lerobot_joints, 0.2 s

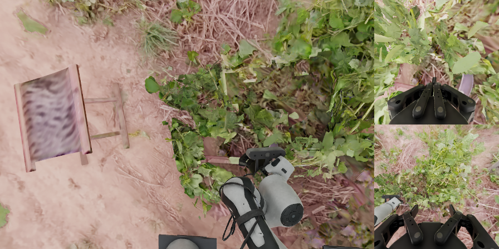R joints -6 -63 -4 -159 -1 123 -10, 348 -357 520, 47 -3 -88, 1 -100 4, 90. L joints -89 43 40 -143 -2 180 -56, 401 44 64, 38 22 -90, 5 -97 -22, 0. Camera 506 139 1033, 0 16 -99, 0 -99 -16
{"right_j1.pos": -6.1, "right_j2.pos": -63.4, "right_j3.pos": -4.3, "right_j4.pos": -159.2, "right_j5.pos": -1.2, "right_j6.pos": 123.4, "right_j7.pos": -10.1, "right_grip.pos": 100, "left_j1.pos": -88.7, "left_j2.pos": 43.1, "left_j3.pos": 39.8, "left_j4.pos": -143.5, "left_j5.pos": -2.2, "left_j6.pos": 179.8, "left_j7.pos": -56.1, "left_grip.pos": 0}

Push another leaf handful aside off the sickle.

{"right_j1.pos": -6.1, "right_j2.pos": -63.4, "right_j3.pos": -4.3, "right_j4.pos": -159.2, "right_j5.pos": -1.2, "right_j6.pos": 123.4, "right_j7.pos": -10.1, "right_grip.pos": 100, "left_j1.pos": -81.1, "left_j2.pos": 36.7, "left_j3.pos": 34.5, "left_j4.pos": -145.5, "left_j5.pos": 2.9, "left_j6.pos": 183.1, "left_j7.pos": -48.8, "left_grip.pos": 0}
